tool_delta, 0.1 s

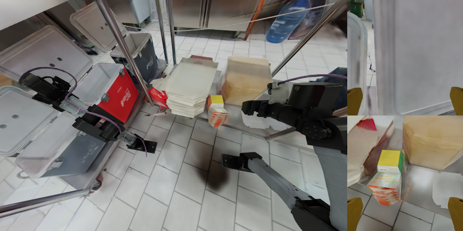R 343 400 254, 1 65 76, 100 0 -2, 92. L -706 326 378, -85 8 52, 51 -14 85, 92. Camera 716, -8 88 47, 100 10 0

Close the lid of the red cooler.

R500500500500500500501 L521498526490505496501
